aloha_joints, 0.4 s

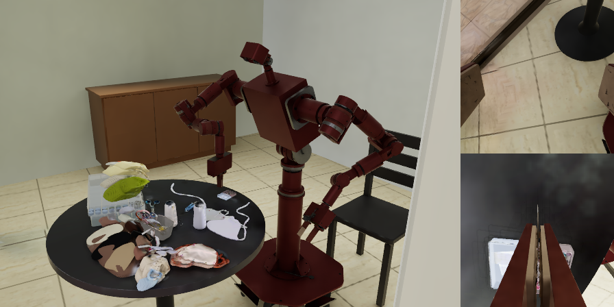R joints -5 100 14 -77 58 101 146, 415 -32 47, 0 -1 -100, -91 -42 0, 0. L joints 120 87 -74 -116 40 25 -19, 267 406 -54, 68 0 -73, -25 -94 -23, 74. Base. Camera 1311 1505 850, -50 -80 -34, -85 53 0
[2.100, 1.521, -1.295, -2.026, 0.699, 0.435, -0.328, 1.00, -0.091, 1.752, 0.252, -1.349, 1.008, 1.771, 2.550, 0.01, 0.000, 0.000, 0.000]

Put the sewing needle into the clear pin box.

[2.100, 1.521, -1.295, -2.026, 0.699, 0.435, -0.328, 1.00, -0.106, 1.817, 0.237, -1.300, 0.986, 1.763, 2.549, 0.00, 0.000, 0.000, 0.000]
